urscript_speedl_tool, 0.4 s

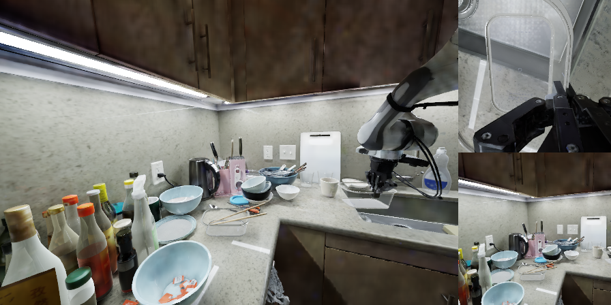R 600 300 621, 2 99 15, -12 15 -98, 5. Camera 571, -1 15 99, 100 5 0

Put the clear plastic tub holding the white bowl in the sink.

speedl(in_tool([0.130, -0.034, 0.017, 0.01, 0.04, 0.28]), a=5)
rq_move(255)
